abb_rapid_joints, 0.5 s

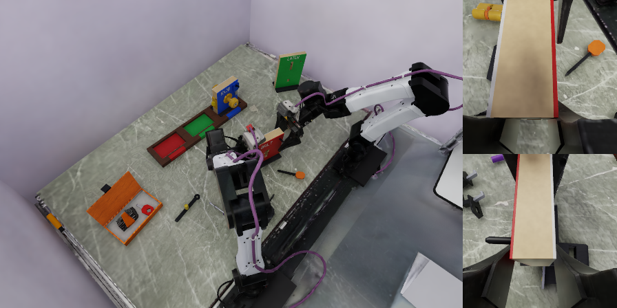R joints 22 65 23 9 -47 -23, 218 -92 111, 27 89 -36, 95 -30 -2, 47. L joints -33 107 58 -6 65 52, 245 -28 83, -28 -90 -33, -95 30 -1, 30. Camera -47 446 939, 36 -41 -84, -75 -67 0
T_ROB_R: MoveAbsJ [21.5,64.9,22.9,9.0,-46.9,-23.5], vmax, fine, tool0;
T_ROB_R: g_MoveTo 47.1;
T_ROB_L: MoveAbsJ [-33.4,106.7,58.0,-5.8,64.9,51.9], vmax, fine, tool0;
T_ROB_L: g_MoveTo 29.9;

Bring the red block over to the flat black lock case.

T_ROB_R: MoveAbsJ [22.2,64.8,22.7,11.1,-45.6,-23.1], vmax, fine, tool0;
T_ROB_R: g_MoveTo 46.5;
T_ROB_L: MoveAbsJ [-33.4,106.8,58.0,-5.8,64.8,51.9], vmax, fine, tool0;
T_ROB_L: g_MoveTo 0.0;
